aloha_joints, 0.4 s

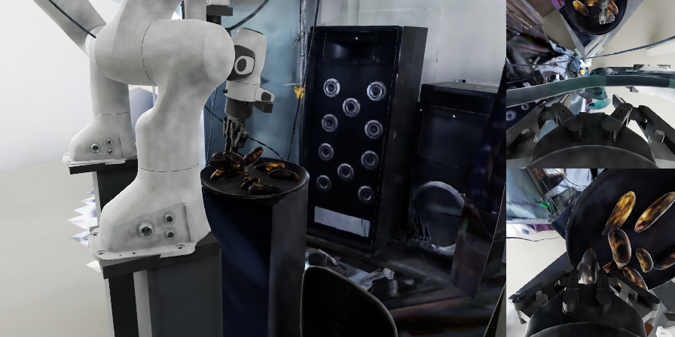R joints 39 10 10 -149 25 157 -18, 271 28 65, -14 14 -98, -3 -99 -13, 27. L joints 1 -41 -1 -155 -1 112 44, 321 308 306, -3 0 -100, -100 -2 3, 85. Camera -202 -1058 379, 43 85 -29, 89 -45 0
[0.010, -0.719, -0.016, -2.698, -0.013, 1.955, 0.771, 1.00, 0.685, 0.166, 0.178, -2.605, 0.442, 2.745, -0.316, 0.31]

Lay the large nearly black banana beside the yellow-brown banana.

[0.010, -0.719, -0.016, -2.698, -0.013, 1.955, 0.771, 1.00, 0.691, 0.182, 0.178, -2.596, 0.442, 2.752, -0.309, 0.32]
